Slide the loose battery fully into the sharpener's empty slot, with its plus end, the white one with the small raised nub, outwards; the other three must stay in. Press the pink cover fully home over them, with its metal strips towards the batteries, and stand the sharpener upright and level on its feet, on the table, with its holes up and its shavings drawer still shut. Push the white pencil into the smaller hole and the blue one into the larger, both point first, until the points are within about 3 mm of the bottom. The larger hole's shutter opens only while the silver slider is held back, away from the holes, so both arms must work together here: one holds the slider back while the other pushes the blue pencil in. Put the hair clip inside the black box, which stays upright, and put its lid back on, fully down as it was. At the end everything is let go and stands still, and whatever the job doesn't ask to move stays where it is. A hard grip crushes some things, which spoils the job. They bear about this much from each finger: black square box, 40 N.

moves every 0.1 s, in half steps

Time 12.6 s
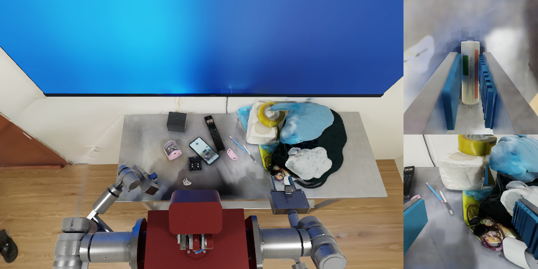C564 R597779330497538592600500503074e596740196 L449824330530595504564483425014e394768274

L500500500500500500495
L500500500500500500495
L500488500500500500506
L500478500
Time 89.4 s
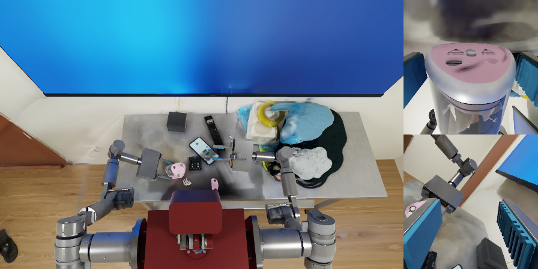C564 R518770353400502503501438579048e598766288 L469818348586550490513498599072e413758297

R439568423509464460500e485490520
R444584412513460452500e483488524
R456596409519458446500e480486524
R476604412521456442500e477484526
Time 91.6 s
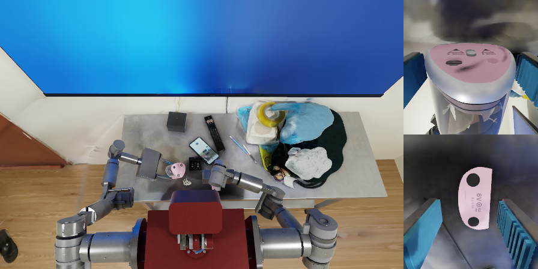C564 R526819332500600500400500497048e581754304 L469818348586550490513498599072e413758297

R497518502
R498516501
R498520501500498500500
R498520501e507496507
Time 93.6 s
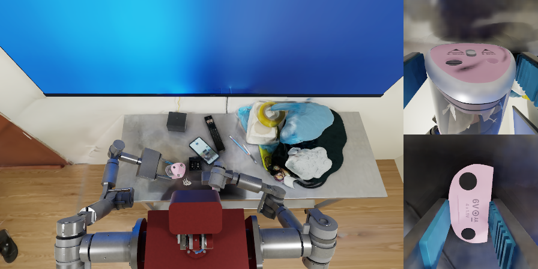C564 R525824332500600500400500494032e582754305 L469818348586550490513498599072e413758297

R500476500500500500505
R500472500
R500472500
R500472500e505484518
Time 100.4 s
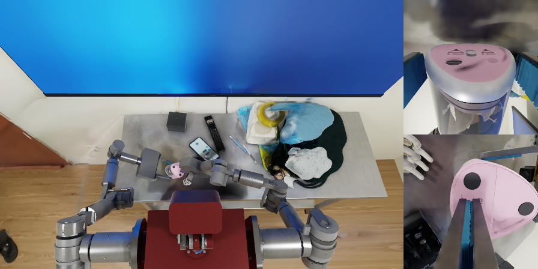C564 R482807346444581516421442518000e584750309 L469818348586550490513498599072e413758297

hold
R506494498
R511486498
R513480498500500500540
R515478497500500500540
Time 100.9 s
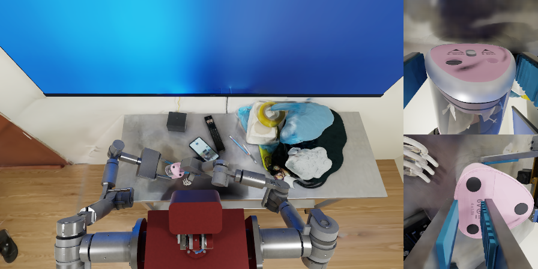C564 R484805345444581515421442518029e586750309 L469818348586550490513498599072e413758297

R511488498500502500526
R509486499500502500505
R513480498
R513484498
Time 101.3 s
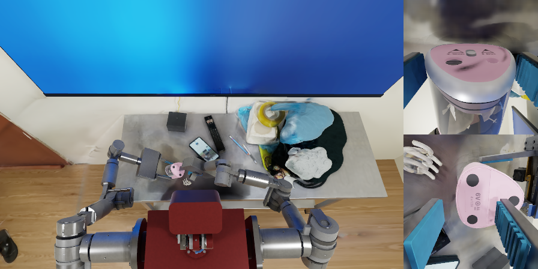C564 R486801344444581516421442519044e588750310 L469818348586550490513498599072e413758297

R506494501
hold
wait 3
L500488500
L500476500
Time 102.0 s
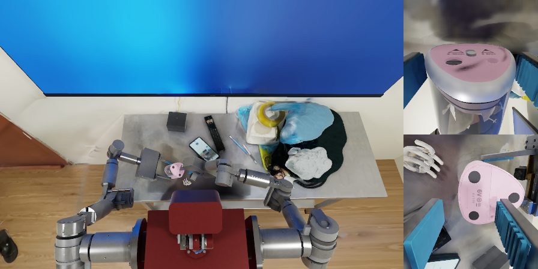C564 R487801344444581516421442519044e589750310 L468817348585551490513498599072e413759296

L502476499
L503474501
L500472500
L500476500
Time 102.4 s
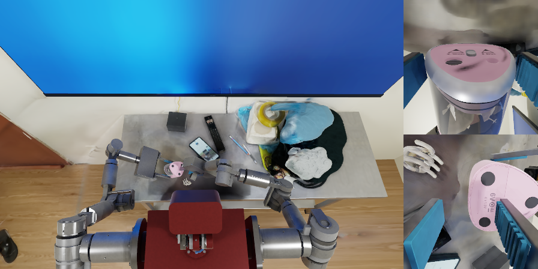C564 R487801344444581516421442519044e589749310 L468812348585552490513498599072e414760295

L502488499
L502496499e491504494
Le489504495
hold
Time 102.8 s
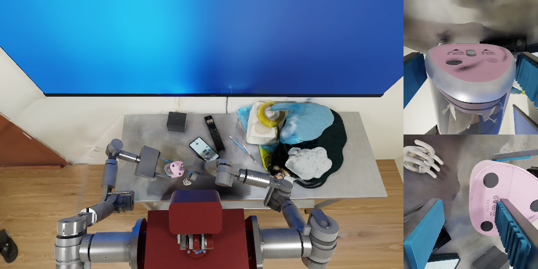C564 R487801344444581516421442519044e589749310 L469811348585551490513498599072e413760294

hold
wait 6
L501500504504500502490e501502497
L500502517514500503490e499504496
L501504533527502503490e495504493
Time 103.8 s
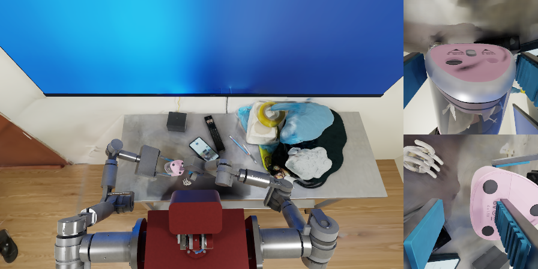C564 R487801344444581516421442519044e589749310 L469811351585553494513491599072e413761294

L504504548538502505490e493506493
L507500559549504508490e490508490
L511492568559506508490e488508486
L517480574567508509490e485510486
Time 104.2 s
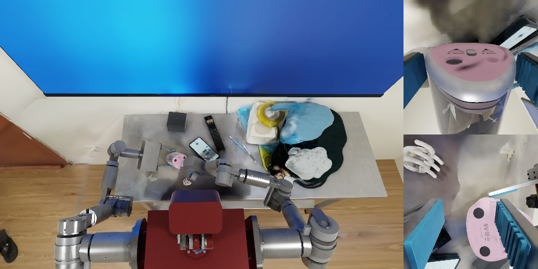C564 R487801344444581516421442519044e589749310 L470810364582556513519454587072e411762291

L522468575573510510490e484510484
L530454572577512510490e487510485
L540436565579512509490e486510483
L548420552581512508490e485510481
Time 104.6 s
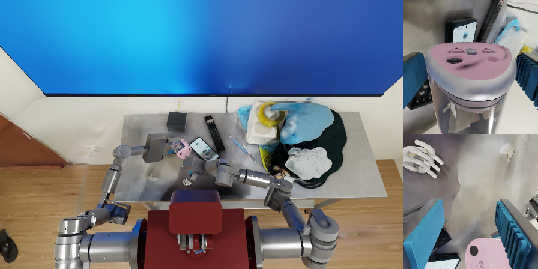C564 R487801344444581516421442519044e589749310 L477799379580548537530415544072e408765288

L553410539582512506490e484510480
L558400523578510504490e485510479
L556392507574508502490e486510480
L554388494570504500490e486510480
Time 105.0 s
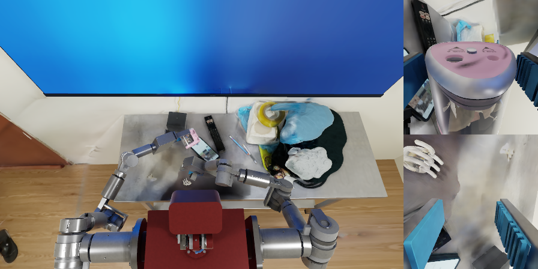C564 R487801344444581516421442519044e589749310 L489777384582523552535407487072e405767284

L549390483564502497490e486508480
L541396474558500496490e490508482
L531406471550498495490e491506484
L523418470540498494490e491504487
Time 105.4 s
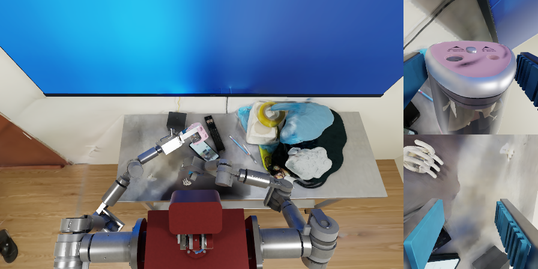C564 R487801344444581516421442519044e589749310 L498755379582498557533420450072e403768280

L515434473530496494490e493504490
L508452480523496494490e496504491
L505474489513498498490e498502497
L502490496e500500500
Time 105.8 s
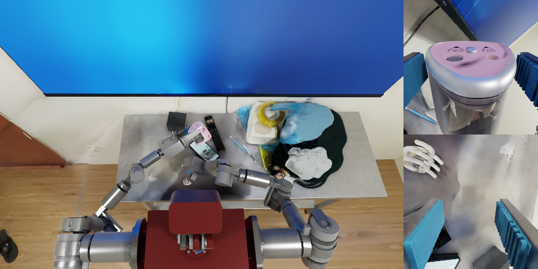C564 R487801344444581516421442519044e589749310 L500747375581489557532426440072e402769279

hold
hold
hold
hold
L492512503501496502490e492500496
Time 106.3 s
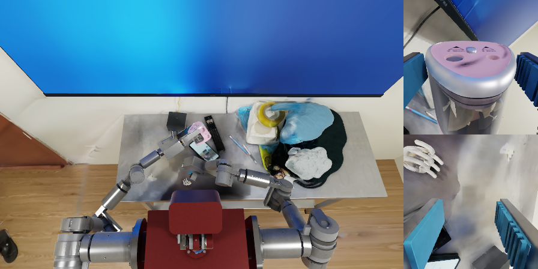C564 R487801344444581516421442519044e589749310 L499747375581489558532427440072e401769278

L470546506504488509490e482504478
L443590505508478519490e471510454
L419626495511472526490e461510432
L399646477515470536490e452508416
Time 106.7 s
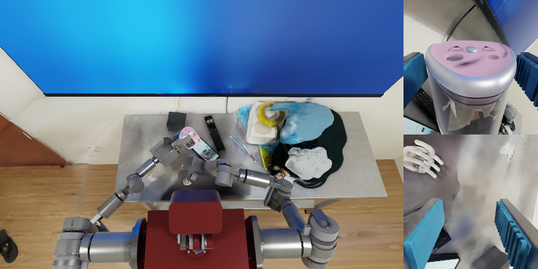C564 R487801344444581516421442519044e589749310 L486767375571496570553438442072e394770268

L389652452517470542490e445500407
L388644426522474546490e443492403
L395628407522480546490e444482405
L411602392523488547490e447474413
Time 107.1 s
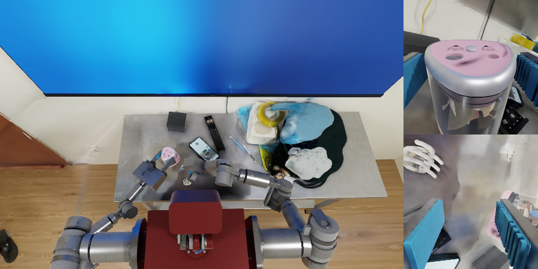C564 R487801344444581516421442519044e589749310 L462796359558505581579470446072e383768249

L426576389521494541490e452470424
L446554397518500534490e460470438
L463532418515502526490e470476457
L480516450510502515490e483484475
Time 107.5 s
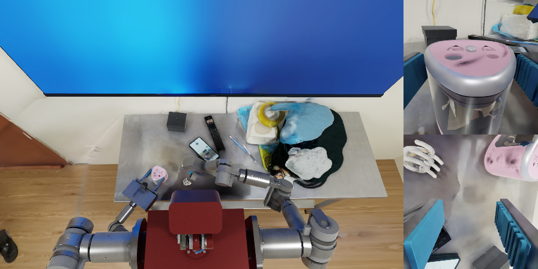C564 R487801344444581516421442519044e589749310 L452806339556508582583495444072e375762237

L494504480503500505490e493494490
L499500496
hold
hold
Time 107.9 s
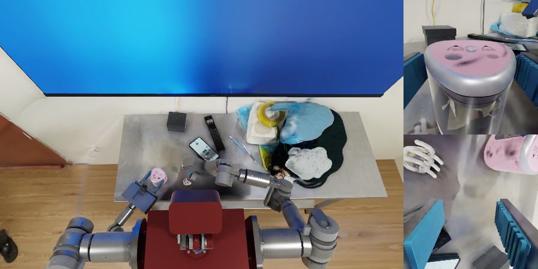C564 R487801344444581516421442519044e589749310 L452806338556508583583496444072e375762236

hold
L500506500
L499514498
L499514498
L500512500
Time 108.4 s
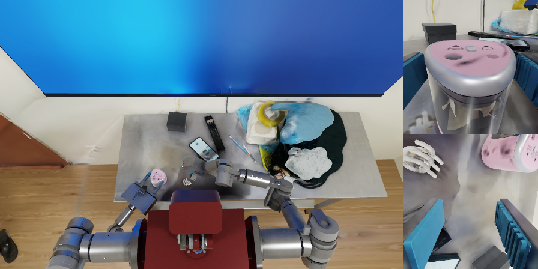C564 R487801344444581516421442519044e589749310 L451809338556508583583497444072e375762237

L500510500
L500508500
L500508500
L500508500
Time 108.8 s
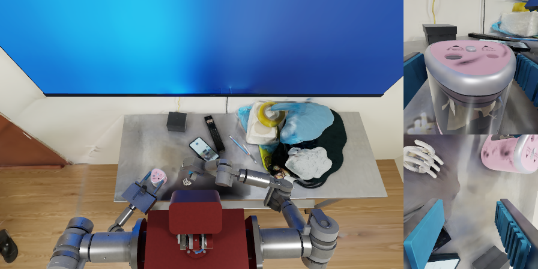C564 R487801344444581516421442519044e589749310 L451809338556506583583496444072e375763238

L502506499
L502504499
L500504500499502503514
hold
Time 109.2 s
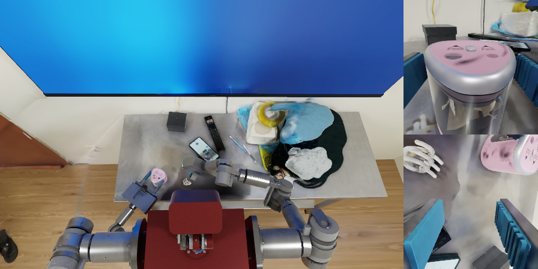C564 R487801344444581516421442519044e589749310 L451809338556506583583497444075e375763238

hold
hold
hold
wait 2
L493496490
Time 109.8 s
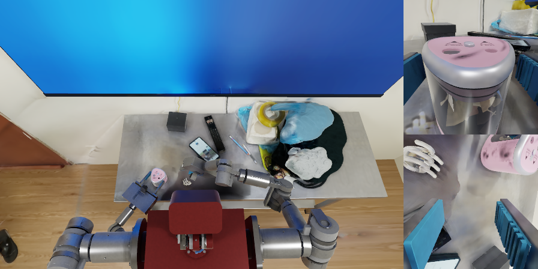C564 R487801344444581516421442519044e589749310 L451810338556507582583497444075e375763238

L488496482
L488498479
L490490482
L489484484
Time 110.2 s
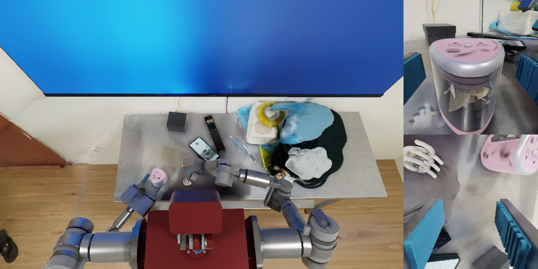C564 R487801344444581516421442519044e589749310 L449808334556507582583497444075e372760236

L489488488
L491486487
L490480485
L491484487
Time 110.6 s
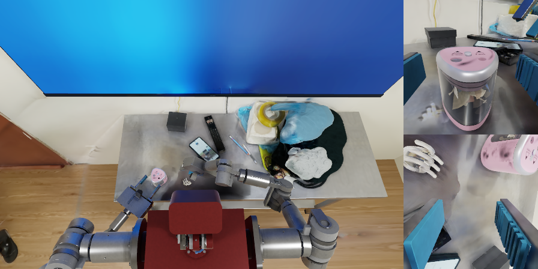C564 R487801344444581516421442519044e589749310 L447804331557507582582497444075e370758232

L492484488
L491482487
L491486487
L495494493
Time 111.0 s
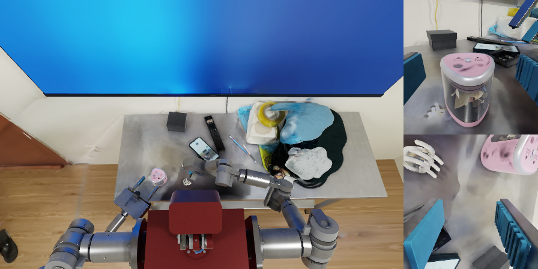C564 R487801344444581516421442519044e589749310 L446801329557507582582497444075e367755230

hold
hold
hold
L498496504501498497500e504502499
L497490517501492494500e510508500
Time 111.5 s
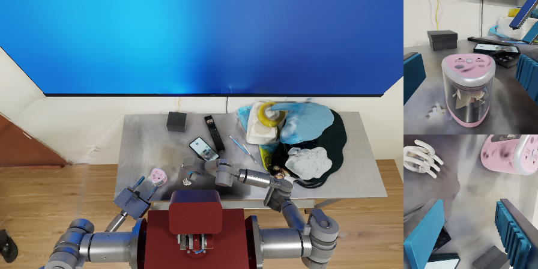C564 R487801344444581516421442519044e589749310 L445801330555507583583496445075e368755230

L492480535503484491500e518514502
L487472548503478486500e527522503
L480466560503472483500e535526508
L478462566502468479500e542530512
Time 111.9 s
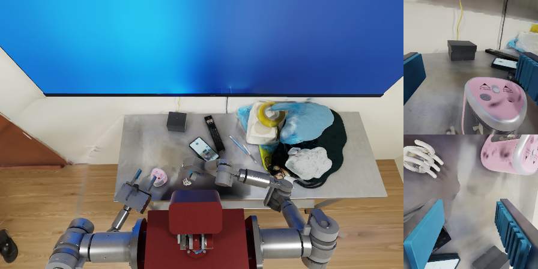C564 R487801344444581516421442519044e589749310 L441795340540500592591489460075e374760231

L478462571500466476500e549534515
L477464572499464474500e557536519
L479468568495464472500e560536524
L485474563491466470500e564534529
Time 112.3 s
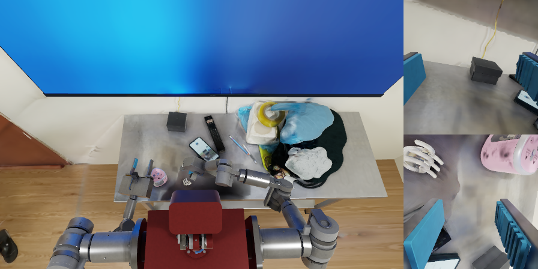C564 R487801344444581516421442519044e589749310 L437788355514497599594470486075e386767235

L497480558489468466500e567532534
L510484554486472466500e569528537
L526486548484480467500e569522537
L538486542483486468500e566518539
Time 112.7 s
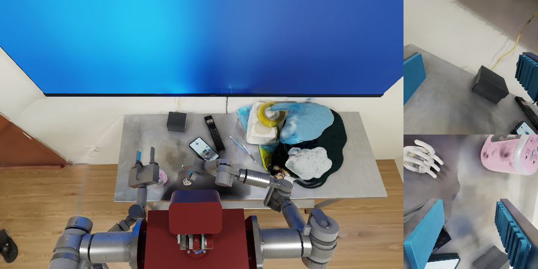C564 R487801344444581516421442519044e589749310 L440785366495507600586449508075e400772242

L548484535483490468500e563512539
L556482532484496470500e561508538
L559480525486500473500e553504534
L557478519490502478500e546502531
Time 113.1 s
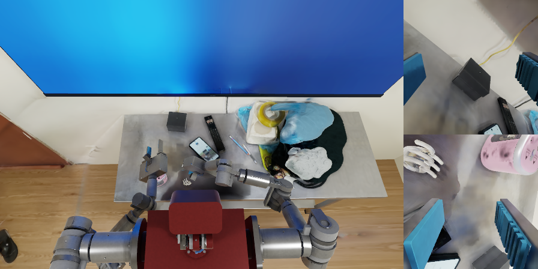C564 R487801344444581516421442519044e589749310 L451782372495519598573434517075e411774250

L552478515490504482500e538500527
L541482510494504487500e528500520
L523488506497502492500e515500511
L508496502e506500505
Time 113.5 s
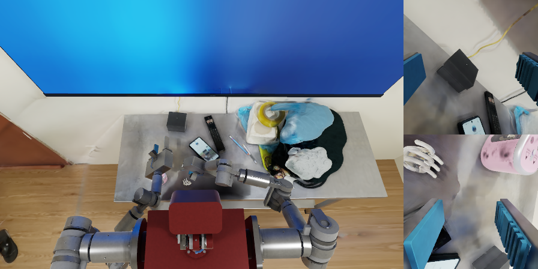C564 R487801344444581516421442519044e589749310 L458779373499524597568429518075e417774253

hold
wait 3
L503504505499500498500e502500506
L512516518497500492500e504500517
L524534535496500483500e508498533
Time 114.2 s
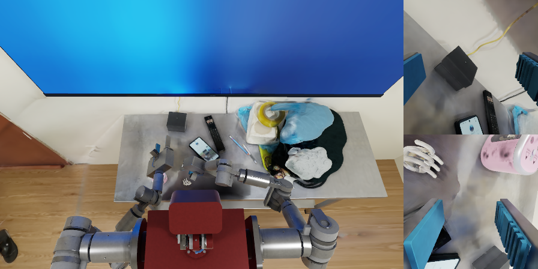C564 R487801344444581516421442519044e589749310 L460782376500525597565426519075e418774256

L529550548494500477500e510496546
L529560560492500471500e511492555
L525568568488496465500e514488563
L521574568484492463500e516484569
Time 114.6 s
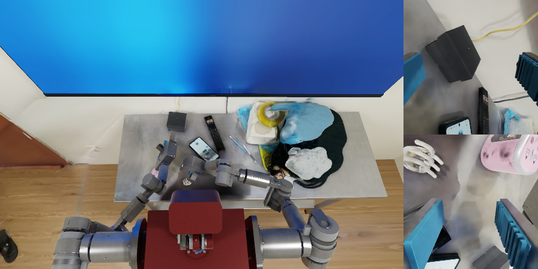C564 R487801344444581516421442519044e589749310 L466796388505532595545415527075e420772268

L515572565483490461500e515480567
L509566559483488458500e514478563
L505558550483488461500e514478556
L505546538484488467500e512480545
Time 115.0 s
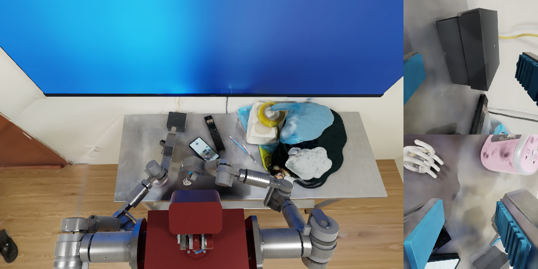C564 R487801344444581516421442519044e589749310 L468810400507543590516410541075e423768280

L502532528489490474500e509482535
L501518516494494485500e505490521
L500506507497498495500e503496508
hold
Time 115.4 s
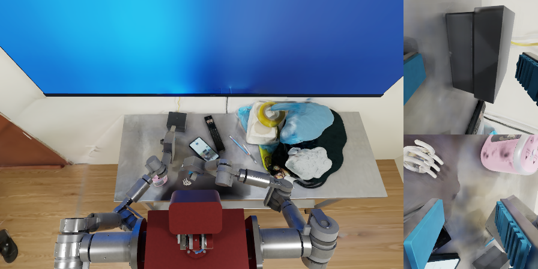C564 R487801344444581516421442519044e589749310 L468814402508546588506411546075e424766284

hold
hold
hold
L502500506501500497469
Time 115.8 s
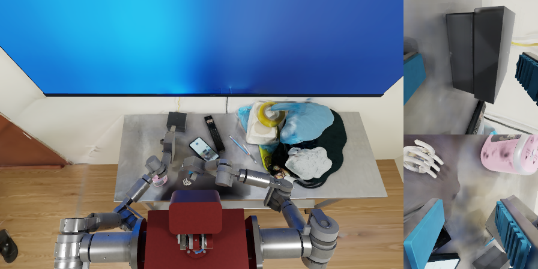C564 R487801344444581516421442519044e589749310 L468814403509546588505411546065e424766285

L502500513501500497469
L500500514500500500489
L501498512e487490524
L502498511e484490526
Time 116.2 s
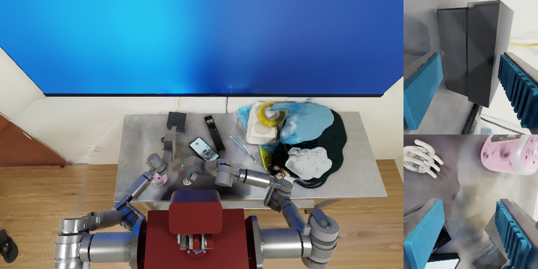C564 R487801344444581516421442519044e589749310 L469813405509546589504411545046e424764288

L501498512
L501498512
L500498510501500497500
L501498509e487492516
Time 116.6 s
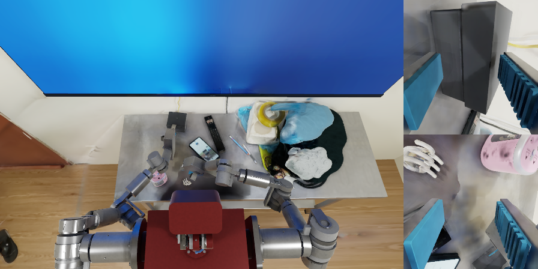C564 R487801344444581516421442519044e589749310 L469813407509545589504411545046e423763291

L502500506e486492519
L499500506
L499500506
L500498507
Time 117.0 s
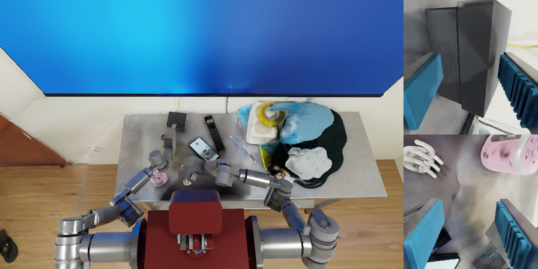C564 R487801344444581516421442519044e589749310 L469813409509545589504411545046e422761294

L502500506
L501500504
L501500504e489492515
L501500504e487490516
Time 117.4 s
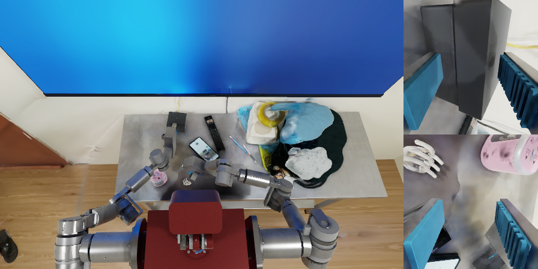C564 R487801344444581516421442519044e589749310 L470813410510545589503411545046e422760296

L501498504
L501500504
L501500504
L501498504
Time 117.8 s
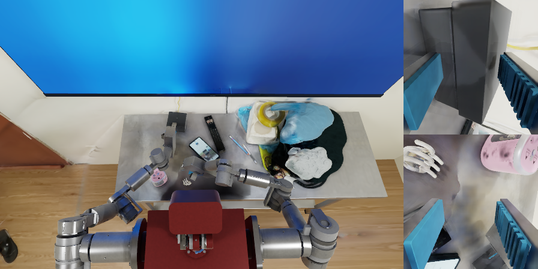C564 R487801344444581516421442519044e589749310 L469813411509545589504411545046e421759297

L501500504
L502500506e493490515
L501500504e490490514
hold
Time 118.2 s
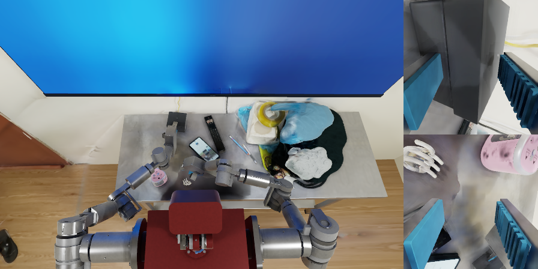C564 R487801344444581516421442519044e589749310 L470813411510545589504411545046e421757299

hold
hold
hold
L497502502
L493506505
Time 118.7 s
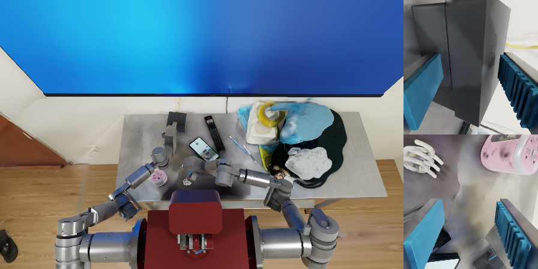C564 R487801344444581516421442519044e589749310 L470813412510545589504411545046e421757300

L495504503500500500495
L498500501500500500495
L500498500500500500489
L500500500500500500489
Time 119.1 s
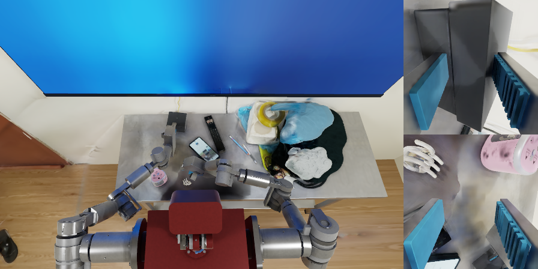C564 R487801344444581516421442519044e589749310 L469814412510545589504411545035e421757300

L500500500500500500489
L500500500500500500491
L502500499500500500494
L500500500500500500495
L500500500500500500495
L500488500500500500505
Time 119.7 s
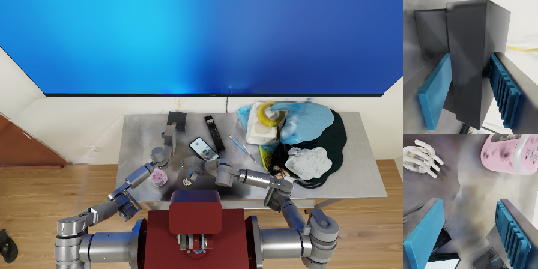C564 R487801344444581516421442519044e589749310 L469813412509545589503411545030e421757300

L500476500
L500482500
L500482500
L500474500e483492514
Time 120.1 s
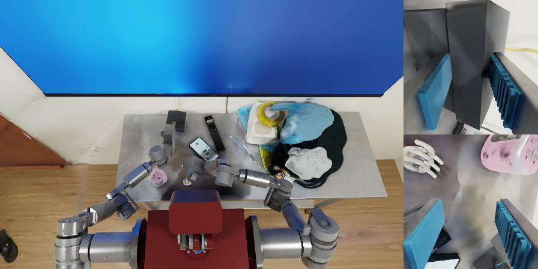C564 R487801344444581516421442519044e589749310 L469809412509546589503411545030e419757300

L500480500e485490513
L499480503
L500476500
L500482500
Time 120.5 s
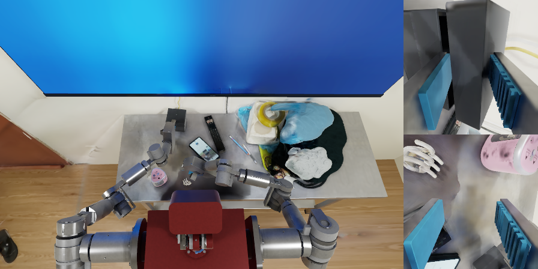C564 R487801344444581516421442519044e589749310 L469804412509545589503411545030e416756302

L500494500
hold
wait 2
L494492502498494494500e501498502
L478474508492478478500e507496503
